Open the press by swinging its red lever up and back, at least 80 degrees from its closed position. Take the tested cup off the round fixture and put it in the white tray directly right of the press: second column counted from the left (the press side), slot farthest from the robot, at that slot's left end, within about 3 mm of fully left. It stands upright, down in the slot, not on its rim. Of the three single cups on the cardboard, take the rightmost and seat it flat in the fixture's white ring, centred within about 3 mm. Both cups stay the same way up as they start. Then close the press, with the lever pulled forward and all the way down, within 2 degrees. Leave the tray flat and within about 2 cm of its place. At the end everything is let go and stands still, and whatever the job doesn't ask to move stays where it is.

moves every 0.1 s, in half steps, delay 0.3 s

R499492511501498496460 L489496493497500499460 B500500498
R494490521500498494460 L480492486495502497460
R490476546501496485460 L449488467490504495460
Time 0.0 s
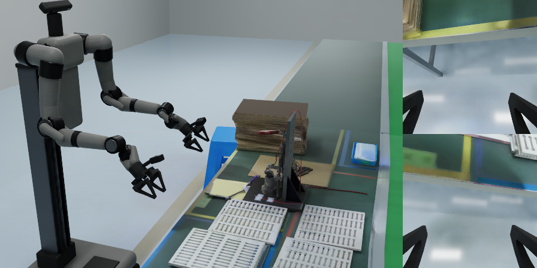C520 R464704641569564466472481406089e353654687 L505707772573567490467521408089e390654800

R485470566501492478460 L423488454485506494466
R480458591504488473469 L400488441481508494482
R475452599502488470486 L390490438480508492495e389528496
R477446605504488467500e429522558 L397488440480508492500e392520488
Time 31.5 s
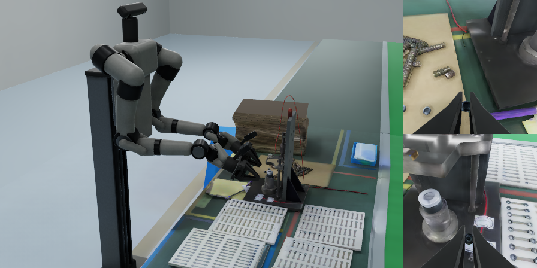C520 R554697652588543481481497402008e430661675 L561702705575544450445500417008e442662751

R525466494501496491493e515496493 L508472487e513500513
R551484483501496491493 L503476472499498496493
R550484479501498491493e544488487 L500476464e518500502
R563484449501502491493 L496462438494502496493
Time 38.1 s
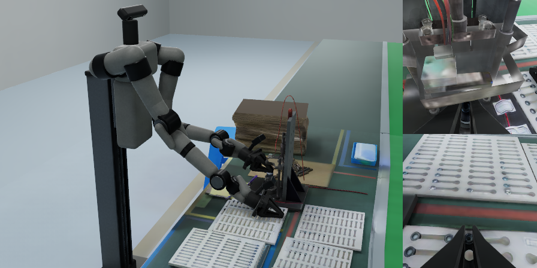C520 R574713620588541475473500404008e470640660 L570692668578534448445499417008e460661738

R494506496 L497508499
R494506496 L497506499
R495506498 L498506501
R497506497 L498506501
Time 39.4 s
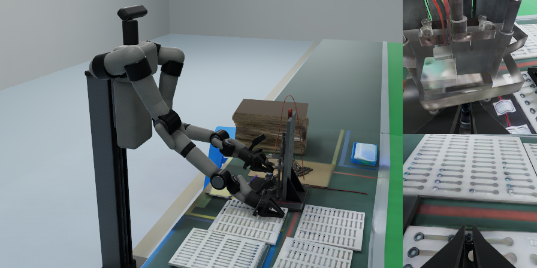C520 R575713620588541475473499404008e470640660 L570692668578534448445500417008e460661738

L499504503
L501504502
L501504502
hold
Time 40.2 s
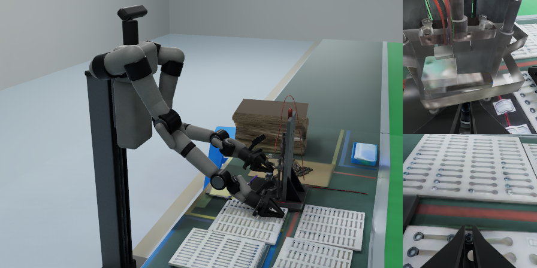C520 R575713620588541475473499404008e470640659 L570692668578534448445499417008e460661738

hold
R501500502 L498502501
R502498499 L497500499
R499498496e515476476 L497500499
R498500494e513476477 L496500501
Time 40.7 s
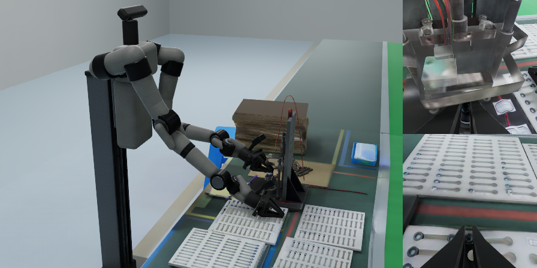C520 R575713620588541475473499404008e470639658 L570692668578534448445499417008e460661738

R500498494 L496500499
R499498492
R498498494
R498498494
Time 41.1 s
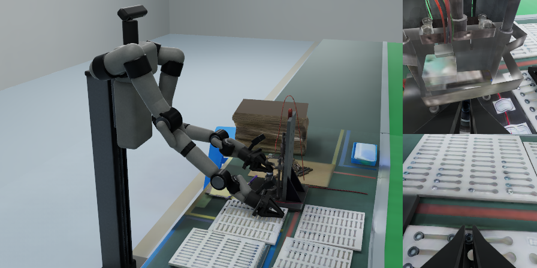C520 R574713620588542476474500404008e471637656 L570692668578534448445500417008e459661738

R500500494e494506502
R500500494e494508502
hold
hold
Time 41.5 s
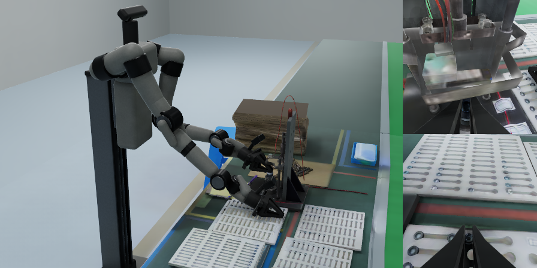C520 R574713620588542476474499403008e472636655 L569692668578534448445500417008e459662738

hold
R504496499501500502493e512484492
R506494498501500504493e518476490 L499500498
R508492497501500504493 L499500496
R508492499501500504493
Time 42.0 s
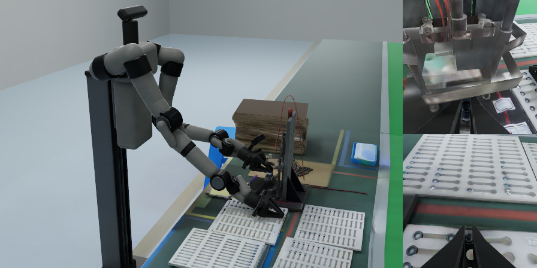C520 R574713619587542476474500404008e472636655 L569692668578535448445500417008e459662738

R508492499
R508490499
R508492497
R508492497
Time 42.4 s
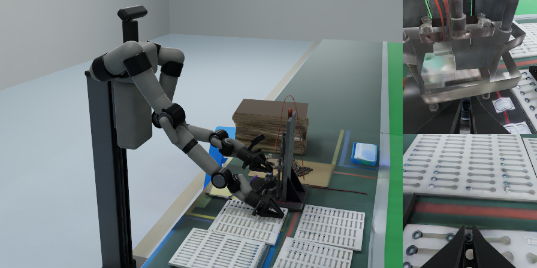C520 R574713619586546476473500404008e474632654 L569692668578535448445500417008e459662738

R508492497
R506494500
R506494500
R506494498
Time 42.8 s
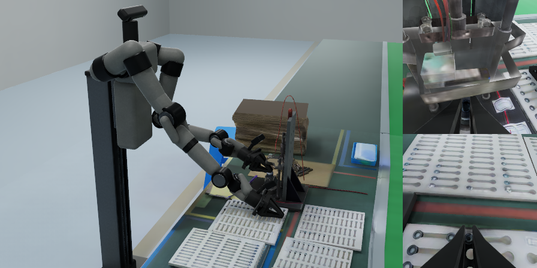C520 R574713619586546476474500404008e474632654 L569692668578535448445500417008e459662738

R506496498
R504498499
hold
R499504503
hold
R499504503
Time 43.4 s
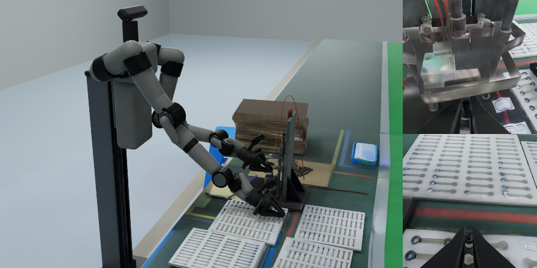C520 R575712618586545476473500404008e474632654 L569692668578535448445500416008e459662738

hold
hold
R500504500 L500502500500500500514
R499504498 L500502500500500500510
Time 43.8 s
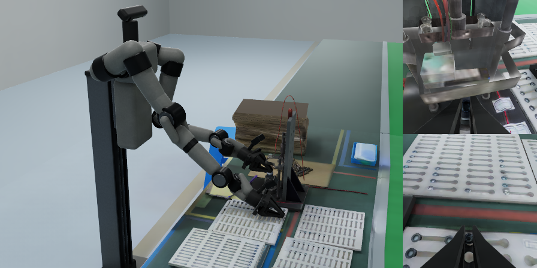C520 R574713619586545476473500404008e474632654 L569692668578535448445500416008e459662738

R499504498501500502493 L492500507500500500507
R499506498 L485500518
R500504500 L471492527
L462484532
L471482527
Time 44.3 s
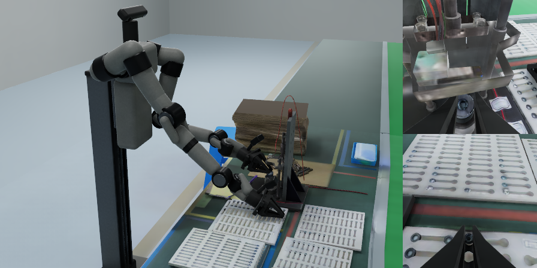C520 R574713619585546476473500404008e474632654 L567692668578535448445499417017e457662739

L483484518
L495488510
L502488506
L505490503
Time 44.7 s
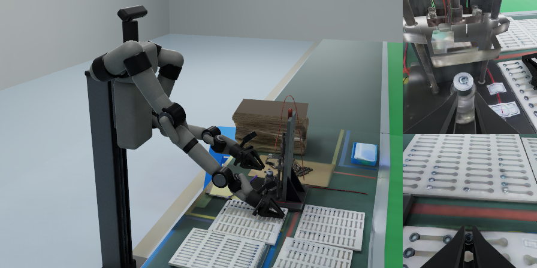C520 R574713618585546476473500404008e474632654 L560691673577536448444499417017e451664743

L505490503
L505490503
L505490503
L505492503
L503496503
hold
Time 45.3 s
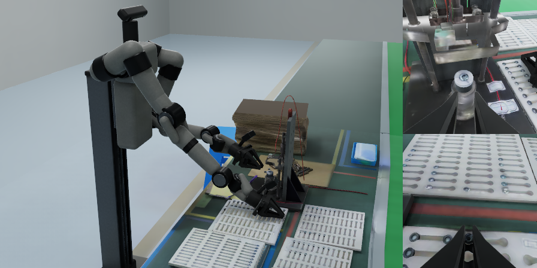C520 R574713618585546476473500404008e474632654 L560690673578536448445499417017e450664744

hold
hold
hold
R500502500501500502514 L496502512
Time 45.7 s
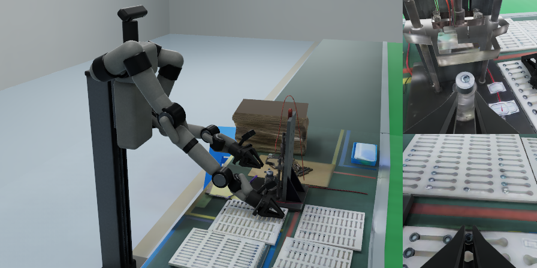C520 R574713618585546476473500404008e474632654 L560690673578535448445499417017e450664745

R500502500501500502510 L491502522
R498492501499500496507 L494502544500498500500
R496484501497500491500 L499510566503496501500
R491468499496502489500 L513508588503492501500
R487456494496502489500 L523506598501490502500
R492458490495502491500 L525504597501490502500
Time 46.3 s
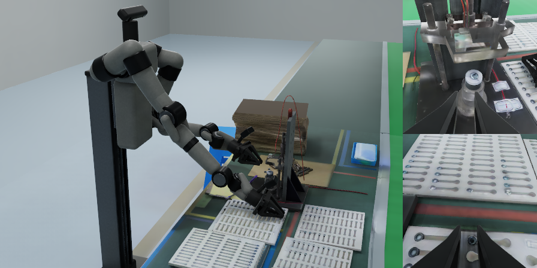C520 R574712620587544477474500403017e476629653 L560688682579534450447500415017e448664748

R497468486496504493500 L520502584501492502500
R497488491 L516504564501494502500
R496498493 L512504553501494502500
R496502493 L507504532
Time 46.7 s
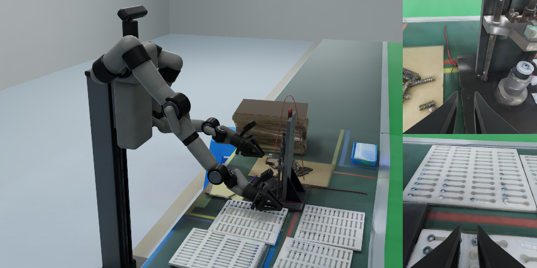C520 R573704620590538476475500403017e479622650 L565688702583535456453500412017e445665753

R496502493 L505504520
R496502493 L501504508
R496502493 L499502504
R498500494
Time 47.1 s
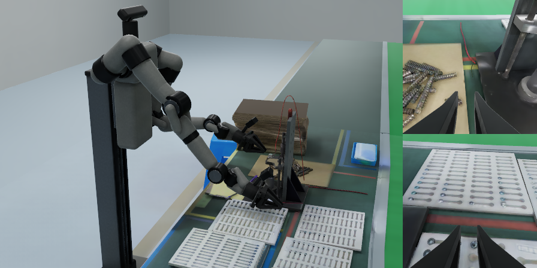C520 R573704621590538476475500403017e479620650 L567688709584536459456500410017e444665755

R499502496 L498504501
R497504499 L498506501
L498504501
hold
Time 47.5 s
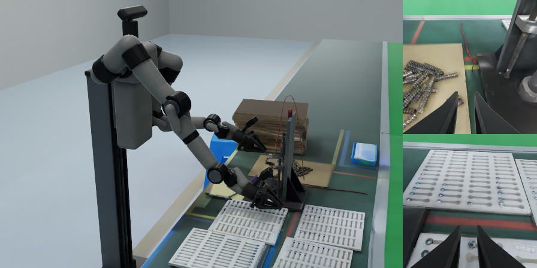C520 R573704620589537475473499404017e479620650 L567688710584536459456500410017e444665755

hold
hold
hold
R502500499e499504498
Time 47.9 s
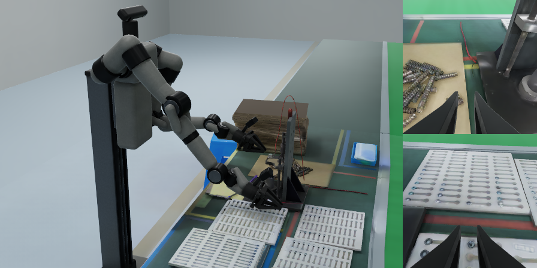C520 R572704620589537475473499404017e479621650 L567688710583536458456500410017e444665755

R511496494499496498500e497506499
R523492492497490499500e496510499
R533484487498484501500e495512497
R538478483498482501500e492512496
R544470481497480499500e490516495
R545464483496478499500e488520496
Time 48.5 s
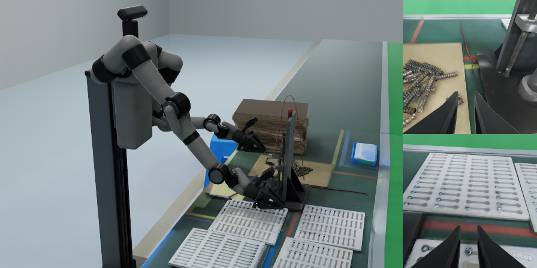C520 R576702618590537478477499403017e478622649 L567688710583536458456500410017e444665755

R542460486496476501500e487520494
R540452486497474503500e485522492
R538442487497474503500e483524493
R531436492496474501500e482526496
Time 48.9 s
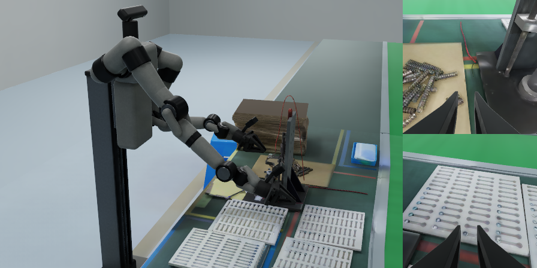C520 R585694614593536491491497400017e476625648 L567688710583536458456500410017e444665755

R524434502499472503500e482526498
R515432512499472504500e482526498
R508422516499474504500e477528495
R498422526499474504500e477526493
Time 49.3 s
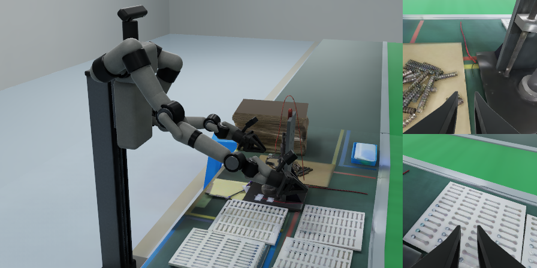C520 R592681613593537508511495401017e473629647 L567688710583536458456500410017e444665755

R488426532499474504500e477526495
R481430538501474504500e478524497
R476432542501476504500e480522498
R471436546501478504500e480520498
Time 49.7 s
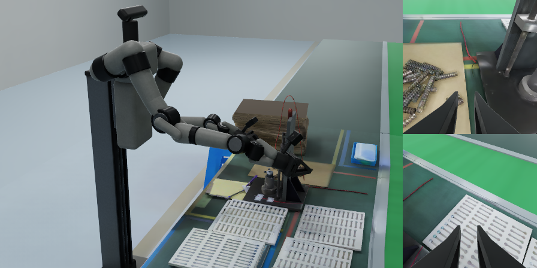C520 R592663617589539525528495404017e469634646 L567688710583536458456500410017e444665755

R467442545501480504500e482520498
R465452541501482504500e485518499
R469460538501486504500e487514498
R474468534501488504500e489512498
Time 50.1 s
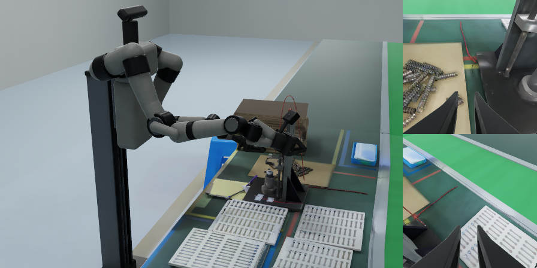C520 R587648626583539539543497410017e465637646 L567688710583536458456500410017e444665755

R477478527501490504500e491508499
R484488514e494506500
R491498505e496506501
R496504501
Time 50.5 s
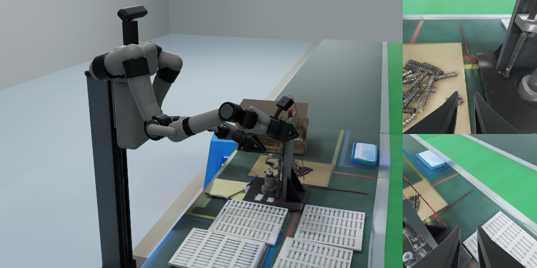C520 R582640633579540546551499414017e463639645 L567688710583536458456500410017e444665755

R496504501
R496502501
R496504501
R498502501
